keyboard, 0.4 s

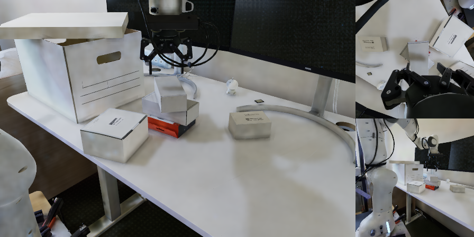R -34 282 805, -1 100 0, -99 -1 -11, 88. Camera 472, 0 48 88, 100 0 0

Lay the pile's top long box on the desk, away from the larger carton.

> d3 w7 q2
